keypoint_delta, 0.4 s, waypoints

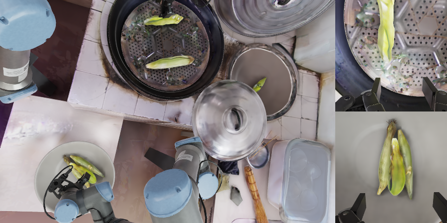R -87 1106 -278, 3 100 6, 68 -6 73, 88. L 237 827 487, 0 100 0, 22 0 -97, 58. Camera 1030, 31 95 6, 95 -31 0

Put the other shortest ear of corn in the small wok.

R531653467498506548494484535 L500500500499500505501500496
